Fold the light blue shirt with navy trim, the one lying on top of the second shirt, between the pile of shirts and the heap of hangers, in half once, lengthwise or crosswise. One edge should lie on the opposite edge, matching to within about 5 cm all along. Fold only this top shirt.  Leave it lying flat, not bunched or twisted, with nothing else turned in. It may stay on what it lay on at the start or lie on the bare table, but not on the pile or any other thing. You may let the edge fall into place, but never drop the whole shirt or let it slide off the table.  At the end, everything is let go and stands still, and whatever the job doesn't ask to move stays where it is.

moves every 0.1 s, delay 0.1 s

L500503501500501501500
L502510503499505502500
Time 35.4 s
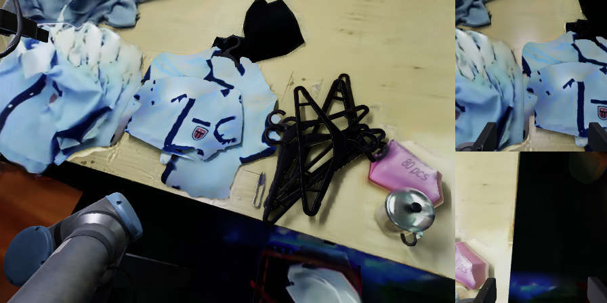C563 R650584290513587548597499475088 L393584360512586549596503472088

L504521505498512505500
L508532507496519508500
L511542508495524510500
L515551508494528512500
L517558507494533513500
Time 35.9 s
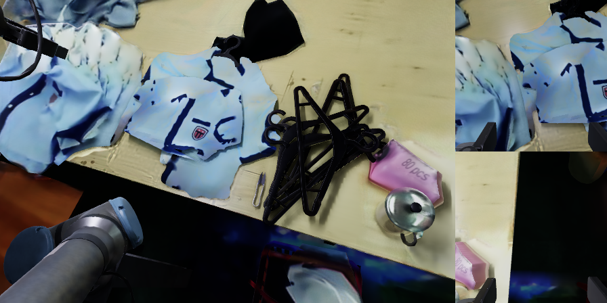C563 R650584290513587548597499475088 L396594362514589542587509452088

L521564503494537514500
L524568499493539514500
L527570494493540513500
L527571489493542513500
L526569484493542512500
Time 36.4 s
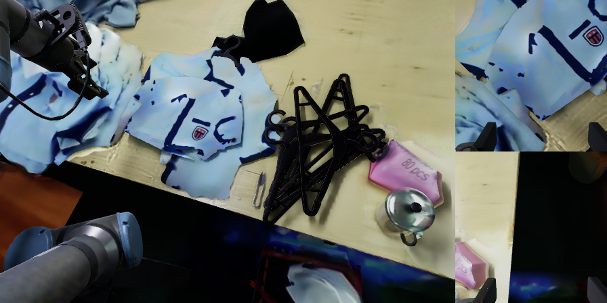C563 R650584290513587548597499475088 L407627363513597522537516409088

L525565480493541512500
L523559478493538510500
L520553476494535509500
L516546477494531507500
L512537480495526506500
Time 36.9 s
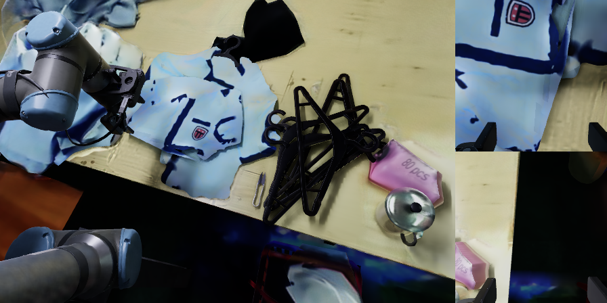C563 R650584290513587548597499475088 L418655354505600505475506403088

L508527484496519504500
L505516490498512503500
L502507495500505501500
L501502499
hold
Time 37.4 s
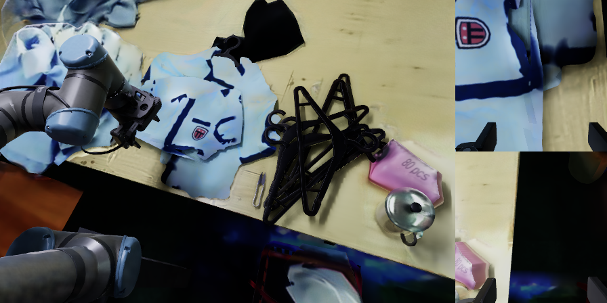C563 R650584290513587548597499475088 L421665348500600500453500412088

hold
hold
L501505500500500500474
L501511500500500500474
L501516499500500500476
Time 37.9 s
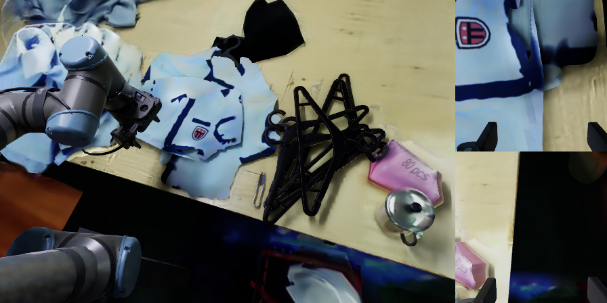C563 R650584290513587548597499475088 L421666348500600500453500412079

L500513499500500500491
L500512499500500500475
L501511499500500500474
L501511499499500500475
L501509499499500500491
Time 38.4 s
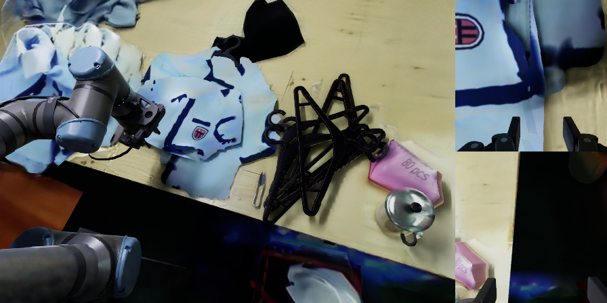C563 R650584290513587548597499475088 L421671348500600500453500412045

L500509500
L500508500
L500507499
L500506499
L500506500
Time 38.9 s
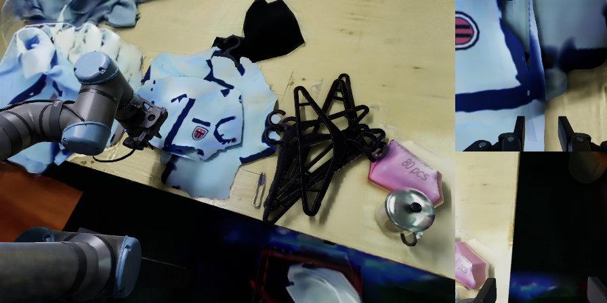C563 R650584290513587548597499475088 L421675348500600500453500412036

L500506500
L500505500
L500505499
L500504500
L500504499
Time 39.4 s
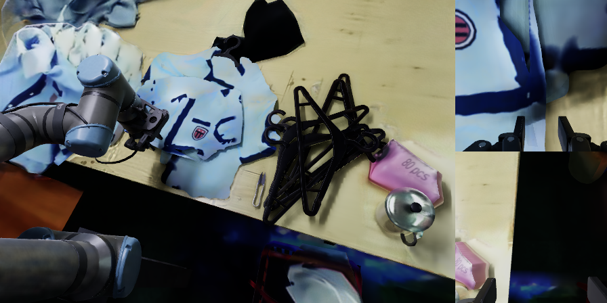C563 R650584290513587548597499475088 L421677348500600500453500412036

L500504500
L500504500
L500503500
L500503499
L500503499
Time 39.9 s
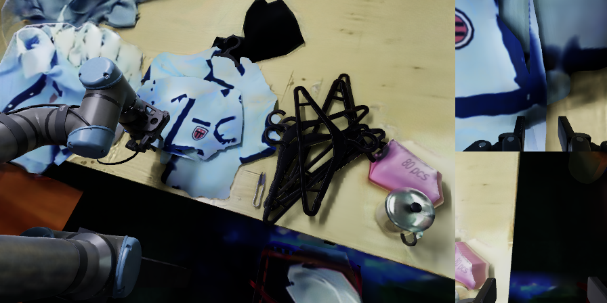C563 R650584290513587548597499475088 L421679348500600500453500412036

L500503500
L500503500
L500503500
L500504499
L500503500
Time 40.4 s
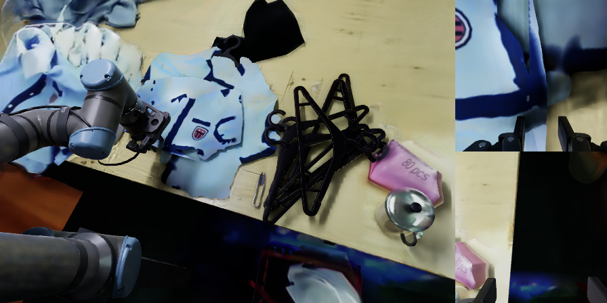C563 R650584290513587548597499475088 L421680348500600500453500412036

L500503499
hold
hold
hold
hold
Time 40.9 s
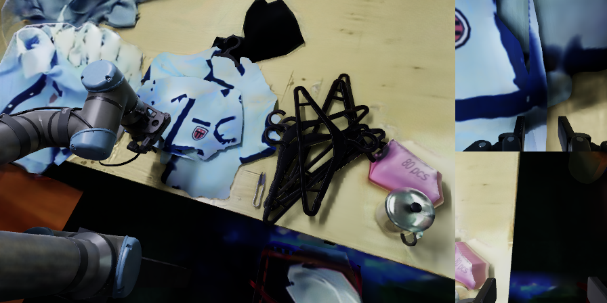C563 R650584290513587548597499475088 L421680348500600500453500412036

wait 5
L500500500500500500464
L500500500500500500464
L500500500500500500466
L500500500500500500481
L500500501501500500492
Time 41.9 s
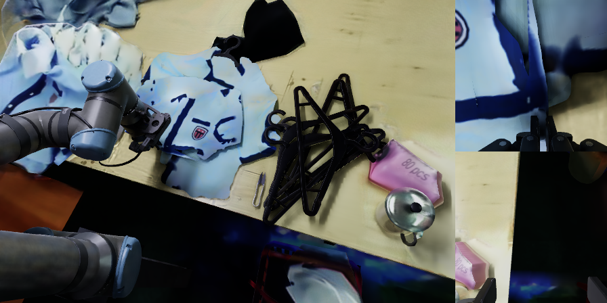C563 R650584290513587548597499475088 L421681348500600499453500412009

L500500501501500500492
L500499501500500500492
hold
hold
hold
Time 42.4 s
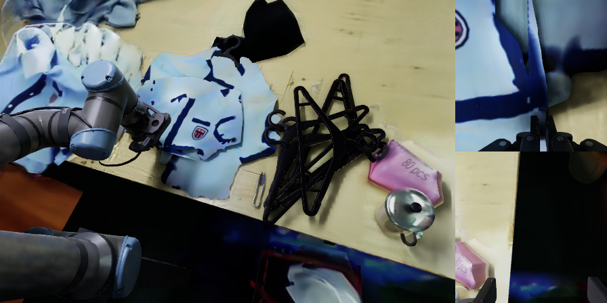C563 R650584290513587548597499475088 L421681348500600499453499412009

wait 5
L500494500498500501492
L501489501495500502492
L501484502494500503492
L502484502494500503492
L501485501494500503492
